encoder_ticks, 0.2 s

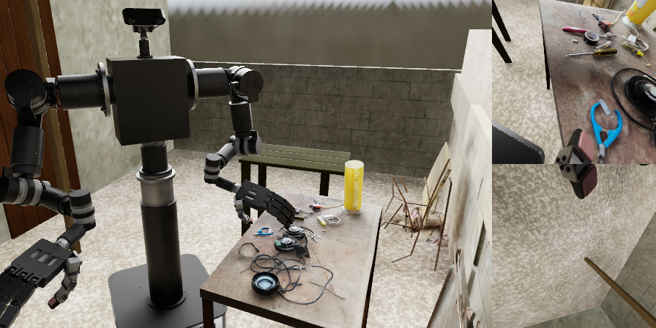R joints 122 -79 -126 -69 -63 63 65, 625 -490 145, 77 13 -62, 14 -99 -4, 117, tips -37 84 167, 68 210 227, 66 239 203, 64 257 170. L joints 91 82 136 89 74 -84 113, 289 418 55, 58 -16 -80, -12 -99 11, 122, tips -34 -91 164, 70 -223 214, 64 -250 189, 61 -267 155. Torso joints 107. Base. Camera 1668 -323 906, -84 41 -34, 44 90 0
3438,1147,617,1259,1329,2766,2789,117,-37,84,167,68,210,227,66,239,203,64,257,170,3082,2983,3598,3055,2889,1098,3339,122,-34,-91,164,70,-223,214,64,-250,189,61,-267,155,107,0,0,2048

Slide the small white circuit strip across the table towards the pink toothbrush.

3438,1147,617,1259,1329,2766,2789,117,-37,84,167,68,210,227,65,239,203,64,257,170,3075,2986,3600,3037,2888,1099,3328,83,-27,-96,160,-2,-183,189,-10,-207,165,-11,-224,134,107,0,0,2048
